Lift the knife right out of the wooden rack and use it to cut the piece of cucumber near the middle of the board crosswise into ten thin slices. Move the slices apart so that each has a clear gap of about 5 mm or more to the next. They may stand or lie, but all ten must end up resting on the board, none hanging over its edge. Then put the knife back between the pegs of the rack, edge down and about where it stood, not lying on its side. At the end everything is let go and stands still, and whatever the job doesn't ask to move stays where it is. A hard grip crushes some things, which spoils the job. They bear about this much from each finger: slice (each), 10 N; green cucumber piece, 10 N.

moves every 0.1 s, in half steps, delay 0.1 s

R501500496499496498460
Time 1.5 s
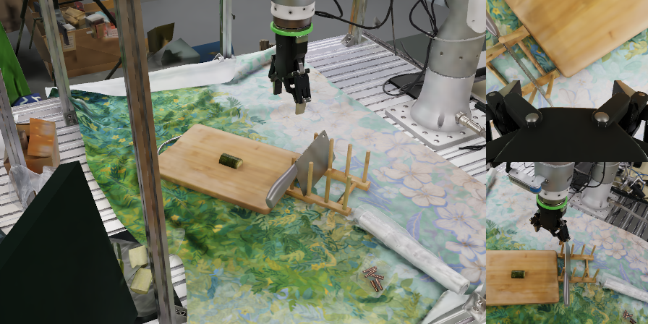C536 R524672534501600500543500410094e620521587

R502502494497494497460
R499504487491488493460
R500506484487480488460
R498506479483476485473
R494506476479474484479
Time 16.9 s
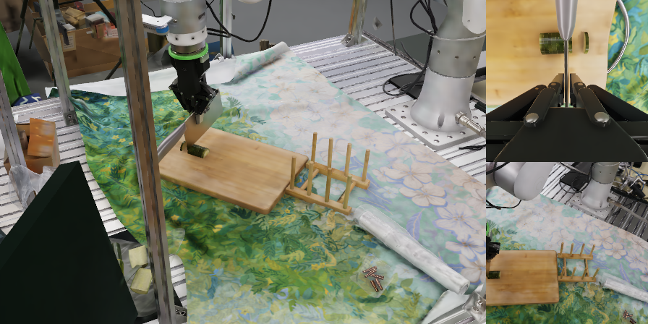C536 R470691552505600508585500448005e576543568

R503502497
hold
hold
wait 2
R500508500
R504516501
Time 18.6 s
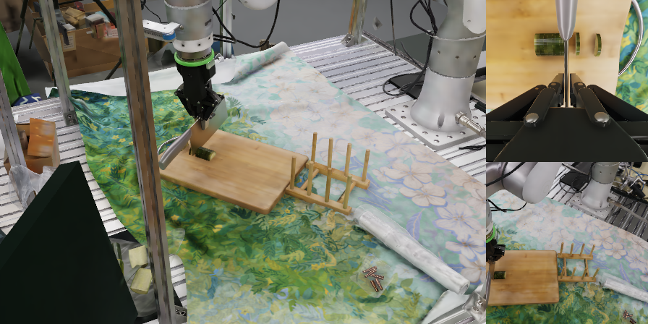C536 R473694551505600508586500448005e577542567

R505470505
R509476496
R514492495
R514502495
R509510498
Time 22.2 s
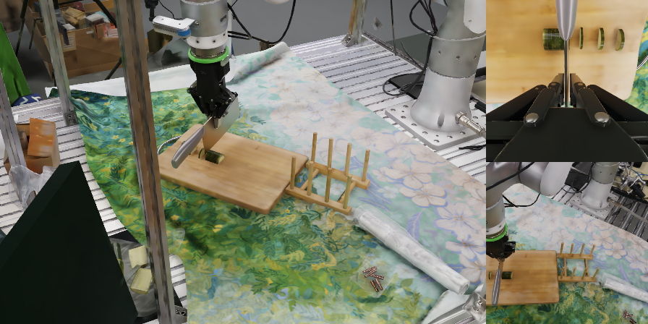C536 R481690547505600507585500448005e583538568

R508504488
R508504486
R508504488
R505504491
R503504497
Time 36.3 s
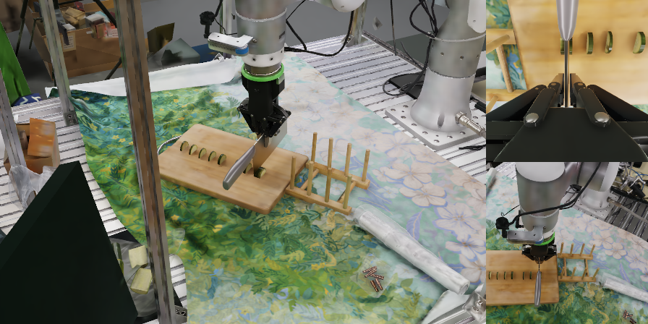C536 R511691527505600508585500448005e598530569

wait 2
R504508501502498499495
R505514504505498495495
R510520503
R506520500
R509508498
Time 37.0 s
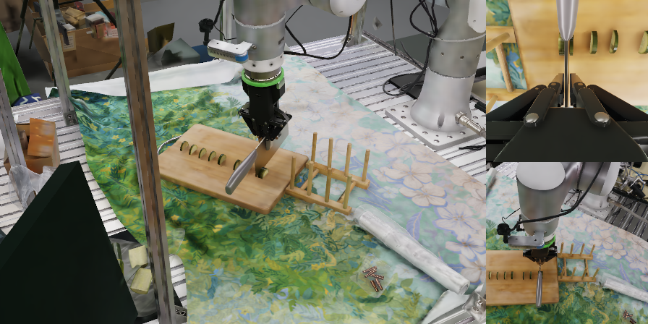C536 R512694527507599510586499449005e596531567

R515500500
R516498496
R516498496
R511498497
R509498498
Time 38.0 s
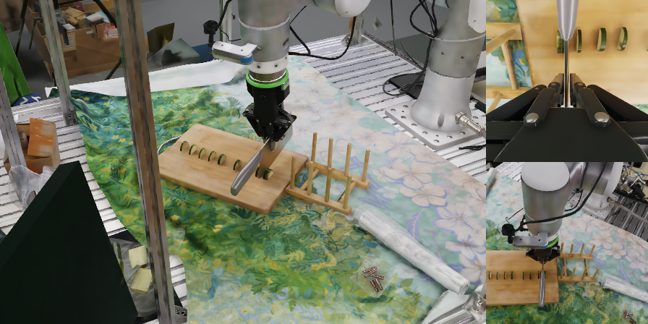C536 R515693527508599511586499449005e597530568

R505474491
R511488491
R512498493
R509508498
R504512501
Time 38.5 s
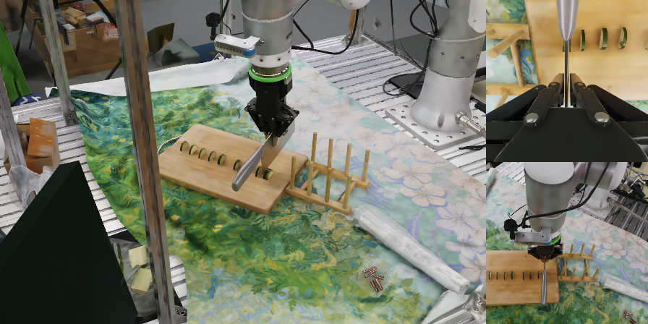C536 R516690525507599510586499449005e600529569

R502510499
R505506495
R507504491
R507504489
R507504489
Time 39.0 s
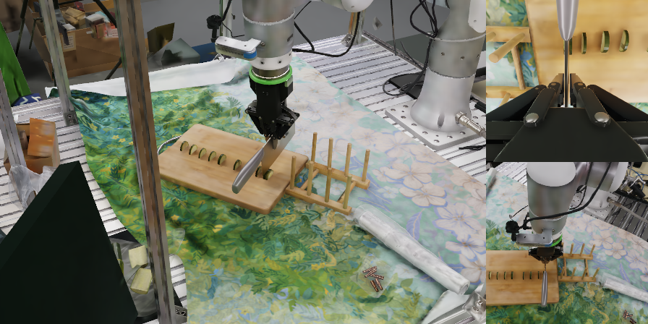C536 R516691524506599510586500449005e599529568

R505506491
R501502496
hold
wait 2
R501508502
R503516505
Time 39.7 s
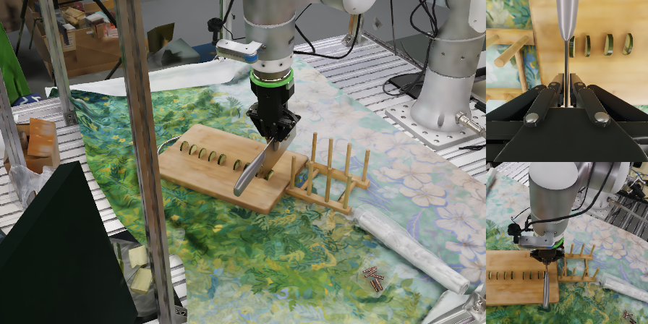C536 R517691523507599510586499449005e599530568

R505520505
R508522508
R514512502
R519502497
R524498490
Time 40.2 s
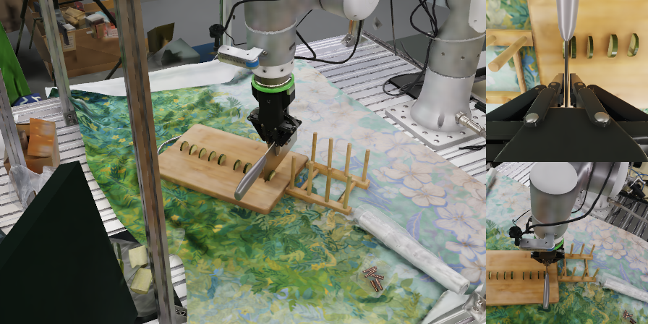C536 R518695523507599510586499448005e598530567

R526498488
R519498493
R509498496
R502498501
hold
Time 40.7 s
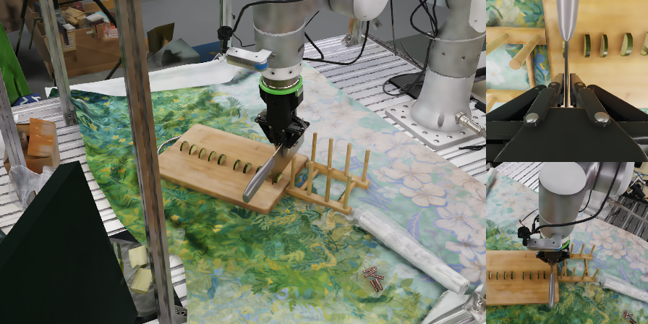C536 R522694522507599510586499449005e600529568

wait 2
R495496503
R490494506
R490482508
R490470506
R489438501495502503495
R490412497491502504495
R491386493488504505495
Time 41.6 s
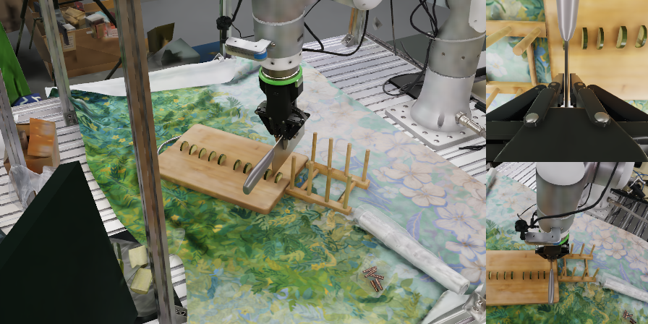C536 R522686523508599509586498449005e604527572

R492376490486506506495
R522408473488504505495
R552446462493502504495
R573484460
R576502465
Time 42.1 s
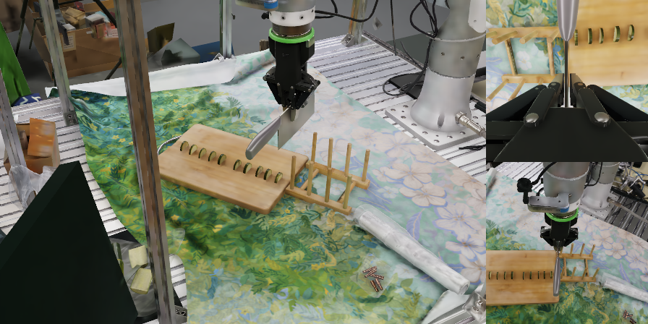C536 R529668517505600501584497445005e616522582

R552506475
R535504485
R514502494
R505500497
hold
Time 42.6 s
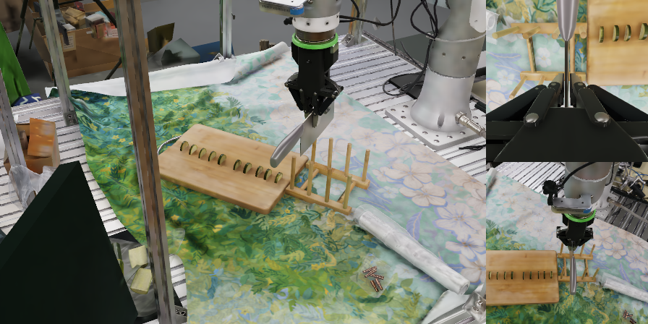C536 R536669514505600501584496446005e619521584

hold
R500510500
R500522500499500498495
R503550505497500495495
R499572510496500493495
R501582519494502486495
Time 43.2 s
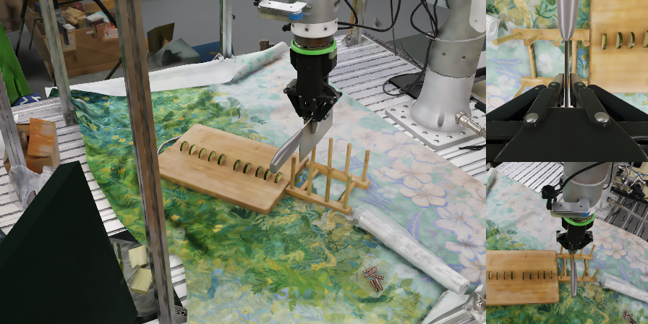C536 R536674512506600498585494447005e616522582

R500582521493504481495
R493572519489504478495
R489564511487504478495
R485552510491506481495
R487544509492504483495
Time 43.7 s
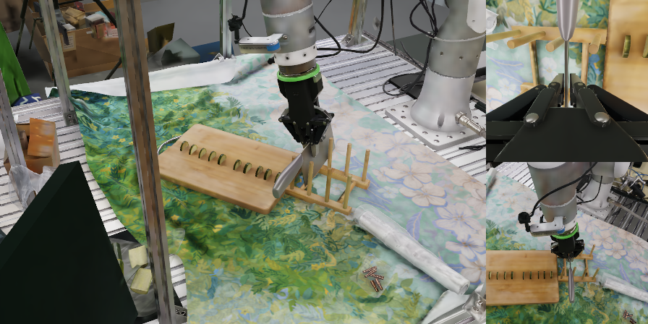C536 R537692514523596487582473449005e603527575

R491532504494502486495
R493524504494502490495
R493512502497502495495
R497506503
hold
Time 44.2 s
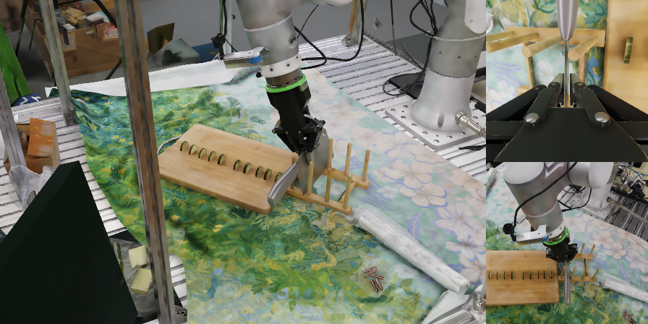C536 R536696515530594483579466450005e595530573

hold
R500502500501500498527
R502502501500500500527
R500500500500500500527
R502500501500500500515
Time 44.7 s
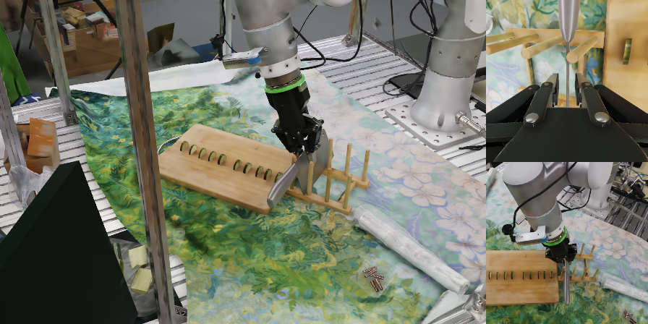C536 R536696514530594483579466450024e595530573

R499488504
R492476506
R481450509
R470428510
R464410509504500509500
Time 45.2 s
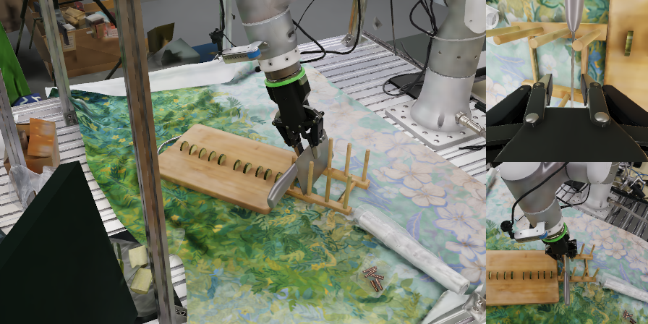C536 R536689517532593484579465450032e599528575

R463400506506500516500
R478404498505498518500
R486414496506498516500
R497442497503498511500
R501462496502498507500
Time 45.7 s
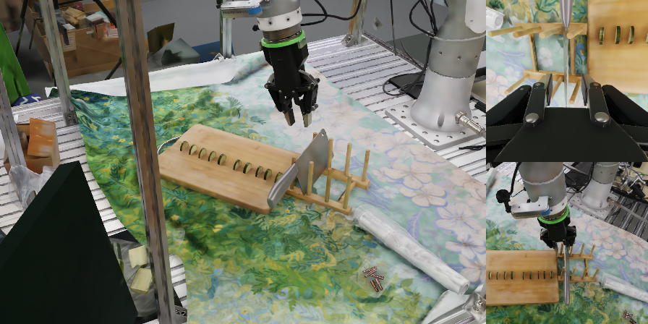C536 R530670518520597490582477448032e609524581

R504484501
R502494499
hold
hold
hold
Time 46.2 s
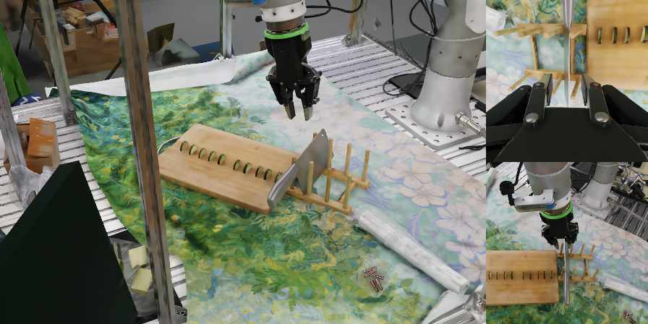C536 R530668518519598490583479448032e612523582

hold
hold
hold
hold
hold
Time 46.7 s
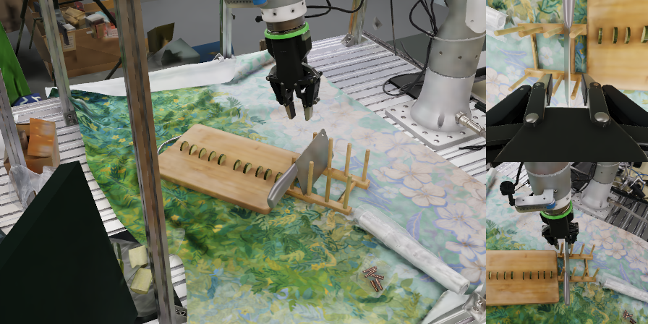C536 R530668518519598491583479448032e612523582

hold
hold
hold
hold
hold
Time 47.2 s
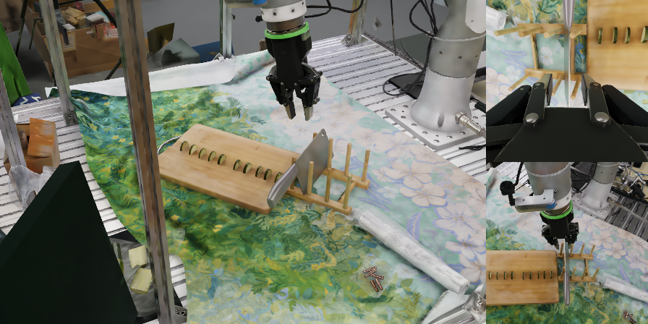C536 R530668518519598491583479448032e612523582

done
